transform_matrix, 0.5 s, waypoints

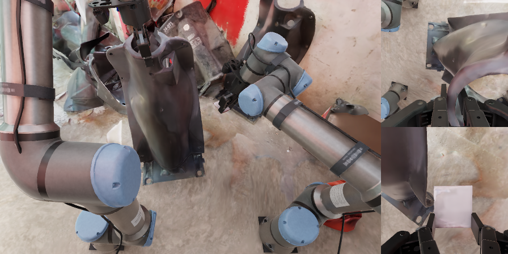R 406 -112 332, -3 31 -95, 60 -76 -26, 49. L 378 159 577, -13 -13 -98, 96 23 -16, 17. Camera -134 40 980, 57 -2 -82, 1 -100 3
right matrix: 0.801 0.598 -0.025 0.406 0.575 -0.756 0.313 -0.112 0.168 -0.265 -0.950 0.332; gripper: 0.049
left matrix: -0.246 0.960 -0.135 0.378 0.965 0.229 -0.125 0.159 -0.089 -0.161 -0.983 0.577; gripper: 0.017

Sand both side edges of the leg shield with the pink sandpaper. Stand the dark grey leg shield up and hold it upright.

right matrix: 0.732 0.680 -0.047 0.413 0.651 -0.678 0.342 -0.083 0.201 -0.281 -0.939 0.352; gripper: 0.038
left matrix: -0.189 0.978 -0.088 0.368 0.977 0.178 -0.117 0.189 -0.098 -0.108 -0.989 0.586; gripper: 0.000
